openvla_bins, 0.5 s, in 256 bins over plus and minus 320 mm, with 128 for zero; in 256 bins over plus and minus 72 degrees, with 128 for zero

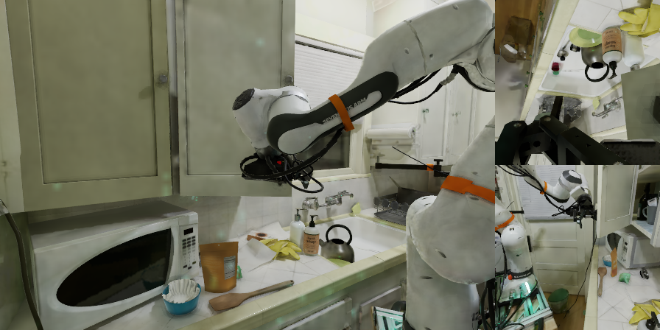R 149 65 771, 47 65 60, -76 -5 64, 88. Camera 519, 0 -100 -9

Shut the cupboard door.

123 124 172 132 100 123 255
